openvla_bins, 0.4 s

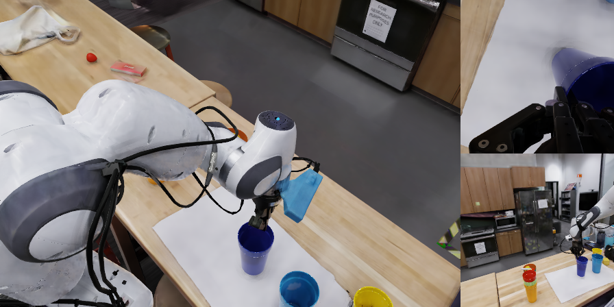R 82 179 950, -1 71 70, -48 61 -63, 6. Camera 972, 0 -69 -72

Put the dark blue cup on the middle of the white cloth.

127 130 129 126 127 129 1
